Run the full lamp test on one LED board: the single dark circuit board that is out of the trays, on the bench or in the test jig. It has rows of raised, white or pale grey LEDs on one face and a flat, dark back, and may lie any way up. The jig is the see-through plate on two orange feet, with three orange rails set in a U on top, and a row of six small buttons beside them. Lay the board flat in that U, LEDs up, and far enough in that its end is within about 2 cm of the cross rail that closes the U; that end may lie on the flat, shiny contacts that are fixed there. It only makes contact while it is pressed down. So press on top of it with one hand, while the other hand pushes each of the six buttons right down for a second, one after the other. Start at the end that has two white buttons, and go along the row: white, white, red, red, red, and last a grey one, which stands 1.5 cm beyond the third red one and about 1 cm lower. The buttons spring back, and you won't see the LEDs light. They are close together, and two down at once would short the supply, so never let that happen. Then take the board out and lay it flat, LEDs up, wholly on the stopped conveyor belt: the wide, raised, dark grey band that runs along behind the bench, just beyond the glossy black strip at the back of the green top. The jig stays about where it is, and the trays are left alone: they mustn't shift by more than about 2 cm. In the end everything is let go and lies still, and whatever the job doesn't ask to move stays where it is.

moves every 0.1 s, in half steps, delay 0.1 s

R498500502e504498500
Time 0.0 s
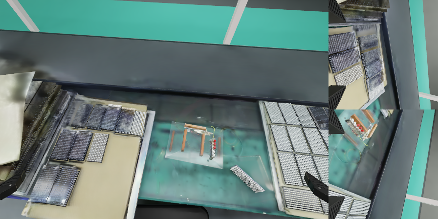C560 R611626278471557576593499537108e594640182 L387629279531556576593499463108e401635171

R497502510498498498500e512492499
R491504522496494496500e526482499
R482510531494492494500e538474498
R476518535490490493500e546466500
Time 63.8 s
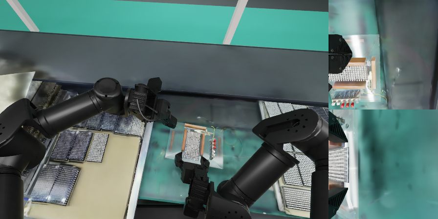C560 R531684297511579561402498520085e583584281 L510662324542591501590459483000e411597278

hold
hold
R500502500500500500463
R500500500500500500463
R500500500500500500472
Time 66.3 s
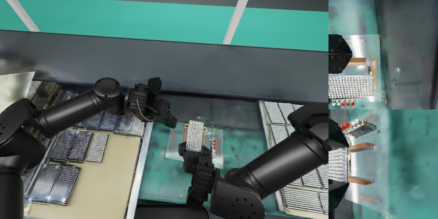C560 R532666303512579560402500520068e592568276 L510662324542591501590459483000e411597278

R495472520
R497482512
R496490506
R498496502
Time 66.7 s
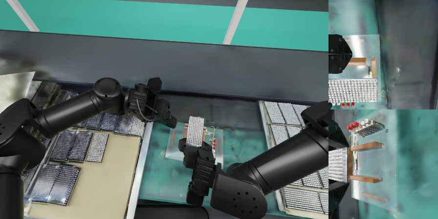C560 R531662306511579560402499520068e594565274 L510662324542591501590459483000e411597278

R498498502
R498498502
R498498502
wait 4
R503504516e500500500
R515516559504504498490e504504498
R538526608506510496490e506508498
R557536633506514496490e508512498
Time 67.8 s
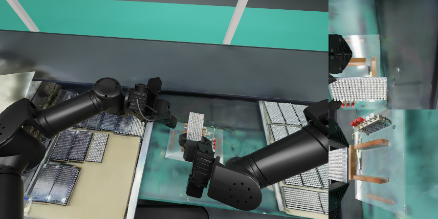C560 R533664314512578561402499521068e595566274 L510662324542591501590459483000e411597278

R567530637506516498490e510512497
R566524615502514500490e510510497
R548514574502510502490e506506498
R522506529e502504500
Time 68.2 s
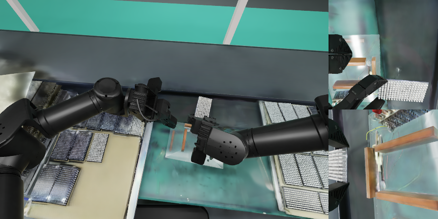C560 R545669339518576562404499529068e597567274 L510662324542591501590459483000e411597278

R506506502
R504508496
R504506496
R504506496
R504506496
R502504496
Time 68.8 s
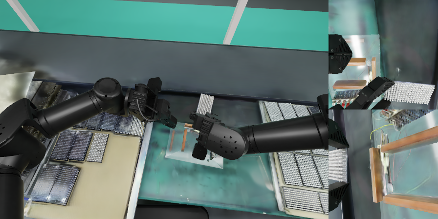C560 R546670341519576563405499530068e597568273 L510662324542591501590459483000e411597278

hold
hold
R500502504e498500502
R503506516500498498490e494502504
R504508536502494496490e490504507
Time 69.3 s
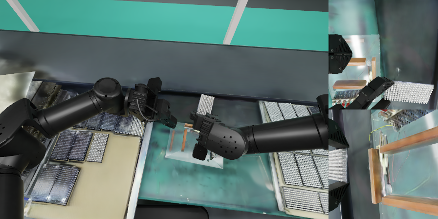C560 R547670342519576562405499530068e597568274 L510662324542591501590459483000e411597278

R507512554504492496490e486506509
R510514568504492496490e483508511
R514516577502492496490e479512513
R518516583502490496490e477514515
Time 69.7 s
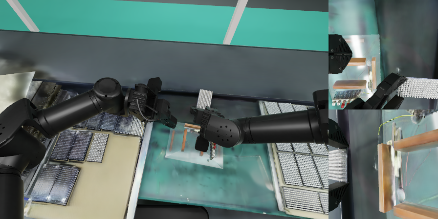C560 R548674353517575564403501524068e594569276 L510662324542591501590459483000e411597278

R521512589502490496490e475514515
R525512589502490496490e471518516
R527508587502492496490e471520516
R530506581498492498490e469520516
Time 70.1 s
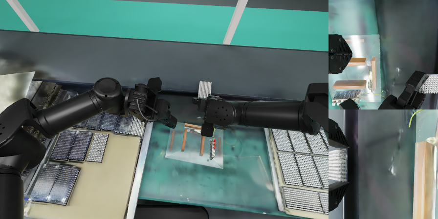C560 R553677370514574565401504517068e589572278 L510662324542591501590459483000e411597278

R528504577498492500490e469520514
R530496571498494500490e469522514
R527496559496494502490e471522512
R525490553498496504490e470520510
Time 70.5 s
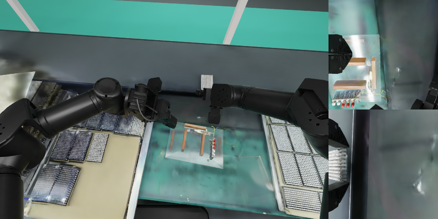C560 R559678384509576564401504510068e583577281 L510662324542591501590459483000e411597278

R522488543498498504490e472518509
R520488533496498502490e474518507
R517488525496500502490e478516507
R509488520498500504490e482512505
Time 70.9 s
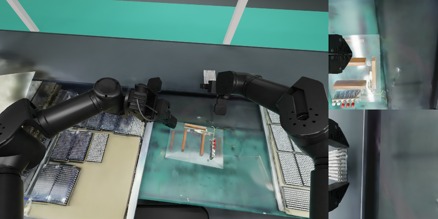C560 R564677391506579562400501508068e578580283 L510662324542591501590459483000e411597278

R503490514500498504490e488508503
R500494508e492504502
R500496504e496502500
hold
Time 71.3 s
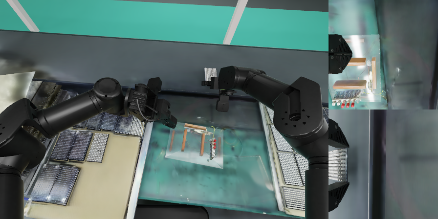C560 R565675394504579561400500508068e576582283 L510662324542591501590459483000e411597278

R496498502
R496498502
R498498502
R498498502
hold
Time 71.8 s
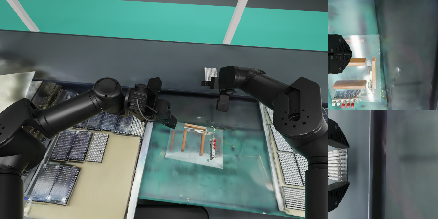C560 R565675394504579561400500508068e576582283 L510662324542591501590459483000e411597278

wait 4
R500506502500502502490
R500512504
R500514504
R500514504
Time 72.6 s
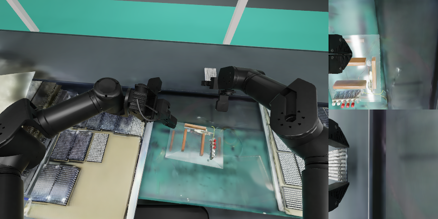C560 R565676395504579562400499508068e575583284 L510662324542591501590459483000e411597278

R502512504
R502512502498502498490
R502510502
R502510502
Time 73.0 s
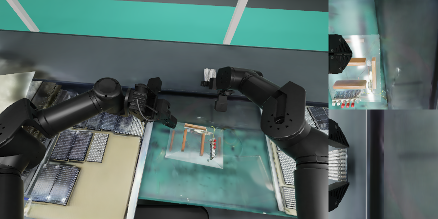C560 R565678395504579561400499509068e572586284 L510662324542591501590459483000e411597278

R504508500
R504506500
R502506500
R504508500
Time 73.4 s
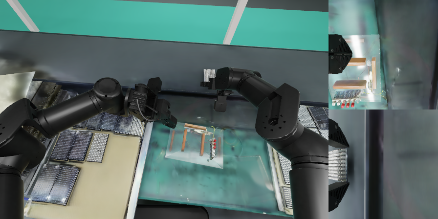C560 R565680396505579561400499509068e571588284 L510662324542591501590459483000e411597278

R502508500
R504506500
R502506500
R504506500
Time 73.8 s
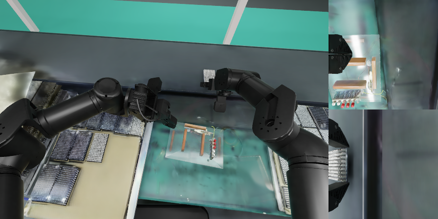C560 R565681396505579561400499509068e570590284 L510662324542591501590459483000e411597278

R502508500
R504508500
R502506498e506508498
R504506500e506508498
